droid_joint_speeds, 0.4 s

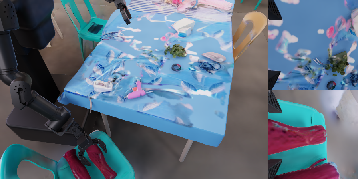R joints -5 -26 31 -41 -81 -15 -11, 369 -475 -277, 56 -31 -77, -67 -72 -19, 102. L joints 7 74 6 -122 128 42 52, 437 303 142, 47 -17 -87, 11 -96 24, 108. Camera 653 -825 817, -12 63 -76, 99 16 -2

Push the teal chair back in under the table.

[0.00, 0.00, 0.00, -0.01, 0.00, 0.00, -0.01, 0.06, 0.00, 0.00, 0.00, 0.00, 0.00, 0.00, 0.00, 0.00]
